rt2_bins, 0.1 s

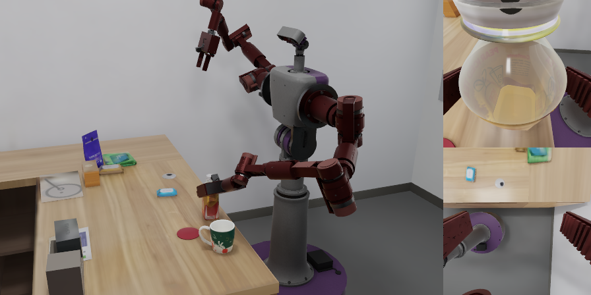R 262 -478 500, 30 -1 -95, -2 -100 0, 92. L 415 92 114, 7 -86 -51, -100 -8 0, 92. Camera 948 1676 906, -32 -88 -34, -94 34 0

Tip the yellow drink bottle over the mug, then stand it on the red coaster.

0 128 128 128 128 128 128 0 128 128 128 128 129 128 16
